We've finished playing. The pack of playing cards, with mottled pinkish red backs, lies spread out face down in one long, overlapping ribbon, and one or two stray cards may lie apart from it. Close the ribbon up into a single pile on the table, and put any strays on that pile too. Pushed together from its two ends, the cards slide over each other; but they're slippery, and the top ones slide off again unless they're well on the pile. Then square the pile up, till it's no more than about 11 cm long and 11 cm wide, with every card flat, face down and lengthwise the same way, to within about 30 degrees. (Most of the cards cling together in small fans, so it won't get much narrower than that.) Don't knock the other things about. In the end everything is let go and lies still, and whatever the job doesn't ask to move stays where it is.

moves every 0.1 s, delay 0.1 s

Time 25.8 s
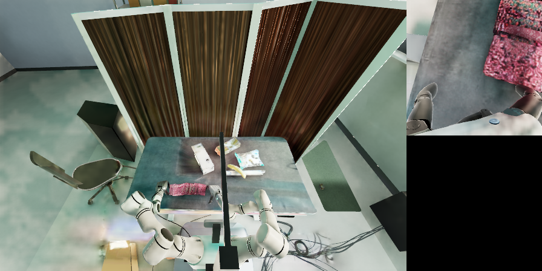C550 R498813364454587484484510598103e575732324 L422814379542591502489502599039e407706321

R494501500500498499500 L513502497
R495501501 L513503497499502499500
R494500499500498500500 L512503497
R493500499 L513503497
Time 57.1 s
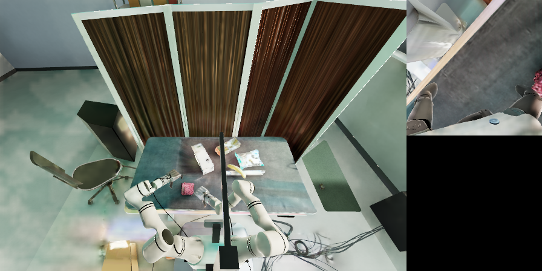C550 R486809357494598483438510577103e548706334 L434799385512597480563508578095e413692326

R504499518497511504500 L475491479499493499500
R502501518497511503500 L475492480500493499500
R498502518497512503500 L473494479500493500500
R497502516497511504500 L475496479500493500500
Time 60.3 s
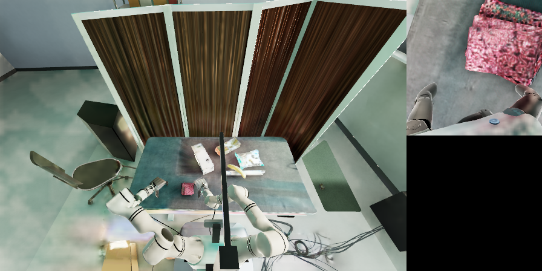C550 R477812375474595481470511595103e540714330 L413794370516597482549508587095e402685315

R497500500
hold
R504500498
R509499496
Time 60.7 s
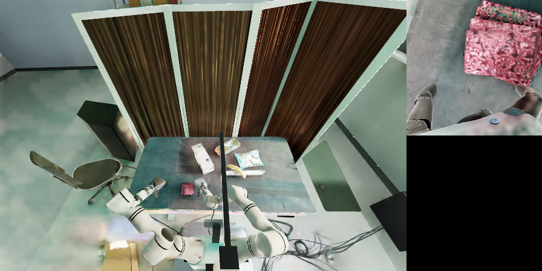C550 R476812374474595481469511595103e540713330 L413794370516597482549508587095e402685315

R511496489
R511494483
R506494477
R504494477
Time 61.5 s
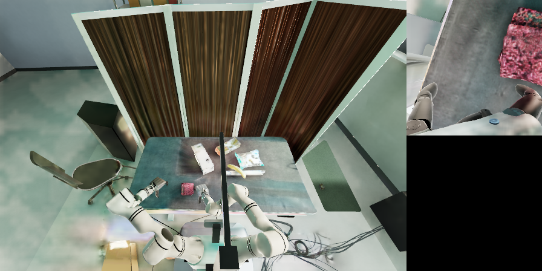C550 R478809362474595481470511595103e540712330 L413794370516597482549508587096e402685315

R491500500
R491500499
R492500499e490497496
R492500499e490496496
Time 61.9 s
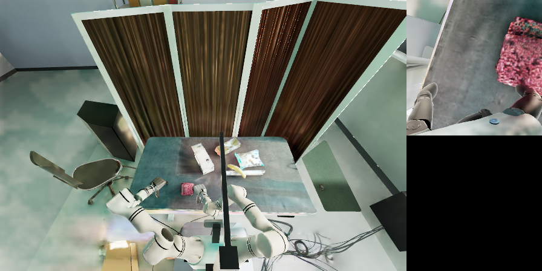C550 R474809363474595481470511595103e537712329 L413794370516597482549508587096e402685315

R493500500
R494500500
R497500500
hold
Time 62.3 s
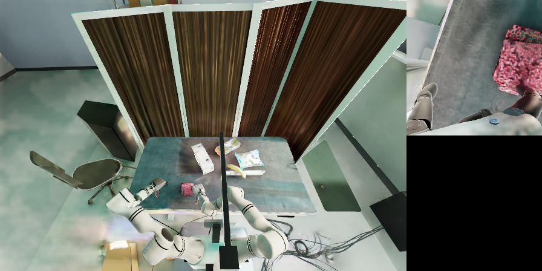C550 R472809363474595481470511595103e535711328 L413794370516597482549508587096e402685315

R504500500
R508499500
R514496501
R518494503
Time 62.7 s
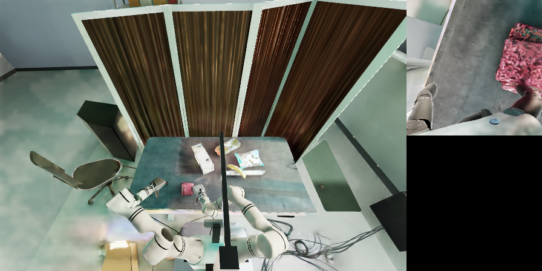C550 R475808362474595480469511595103e537710329 L413794370516597482549508587096e402685315

R521487505
R522481507
R527480510
R532483510
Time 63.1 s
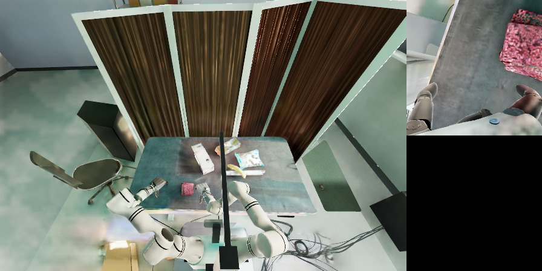C550 R483802363474595480469511594103e544704333 L413794370516597482549508587096e402685315

R528487509
R526489509
R525490507
R525492507
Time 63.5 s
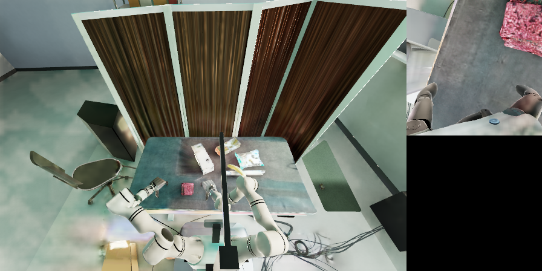C550 R495797366474595481470511595103e553699335 L413794370516597482549508587096e402685315

R519493506
R515495504
R512496503
R510497502
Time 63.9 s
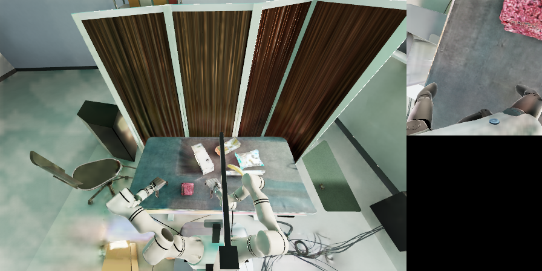C550 R501795367474595481470511595103e559695336 L413794370516597482549508587096e402685315

R509497503
R508497502
R508498502
R508498502
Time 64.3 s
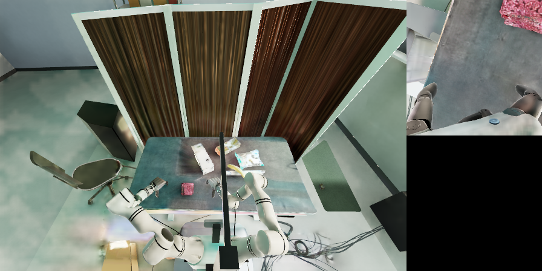C550 R504794368474595481470511595103e562694336 L413794370516597482549508587096e402685315

R507498502
R504499501
hold
hold
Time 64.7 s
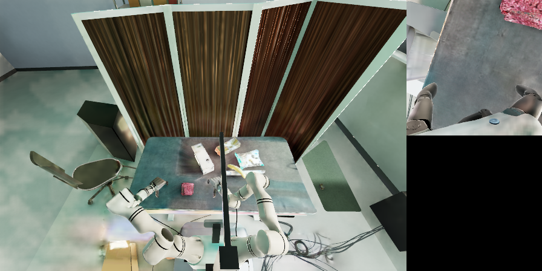C550 R506794369474595481470511595103e563693336 L413794370516597482549508587096e402685315

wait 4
R494502489501493498500
R487504478503486495500
R481506473503483494500
R479508474504482494500
R478511477504482495500
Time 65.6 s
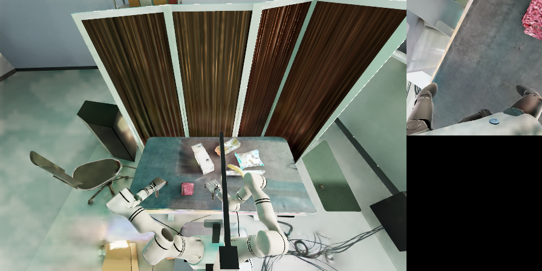C550 R499796360486597481451510587103e558695336 L413794370516597482549508587096e402685315

R477513478504482495500
R476514484505483495500
R474516486505483495500
R473518490506482495500
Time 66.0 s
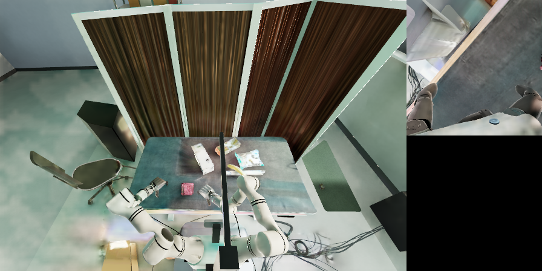C550 R490802353497599485432509573103e550698335 L413794370516597482549508587096e402685315

R473518493506482495500
R473518500506483496500
R474517504506483496500
R480514507504488497500
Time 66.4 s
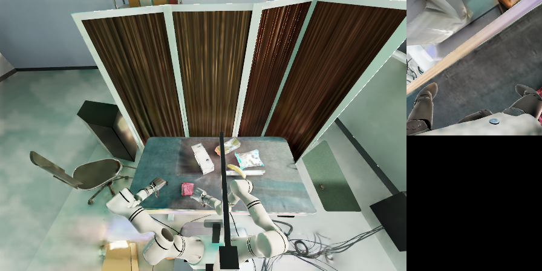C550 R479809353506600494417508555103e544703333 L413794370516597482549508587096e402685315

R485510507502493499500
R492506508
R497504507
R499502507
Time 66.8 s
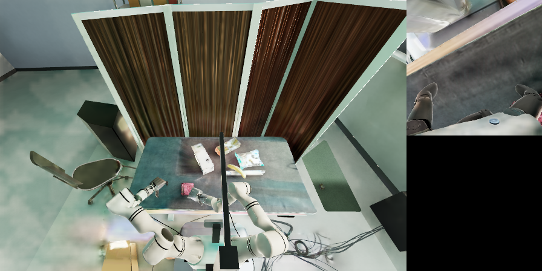C550 R475812357507600496414508550103e542706332 L413794370516597482549508587096e402685315

R499501507
R499500506
R499500506
R499500505
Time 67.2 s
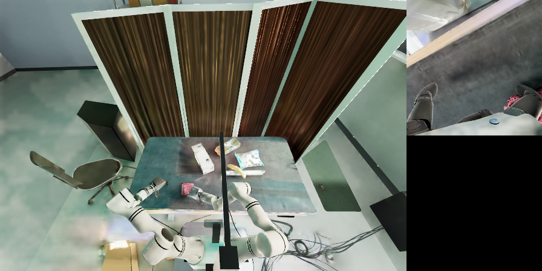C550 R475812359507600496414509550103e543707332 L413794370516597482549508587096e402685315

R499499505
R499499503
R499499502
R499499498
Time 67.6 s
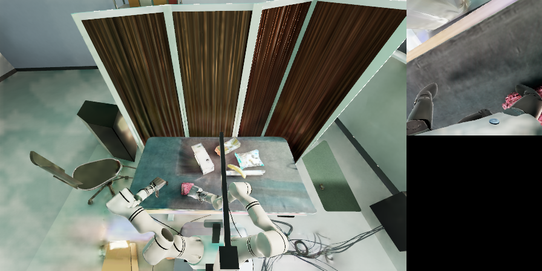C550 R475812360508600496414509550103e543707332 L413794370516597482549508587096e402685315

R499498495
R501495491
R504492489
R510485489
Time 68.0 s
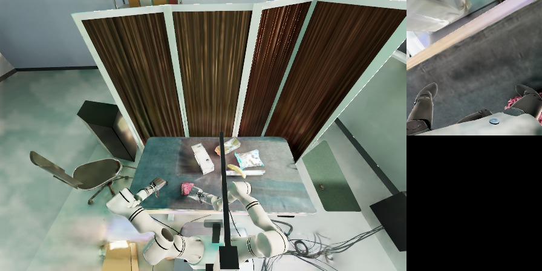C550 R476810356507600495414509550103e544704333 L413794370516597482549508587096e402685315

R515480489
R524476495
R532475498
R535478504
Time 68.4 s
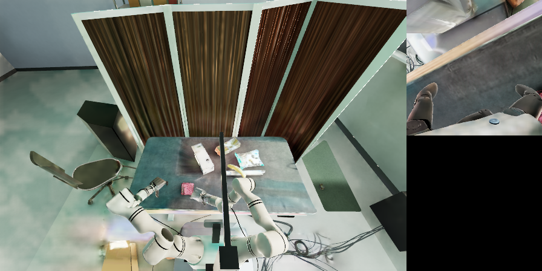C550 R485802352507600495414509550103e549697335 L413794370516597482549508587096e402685315

R531484506
R525489506
R519491504
R516493503
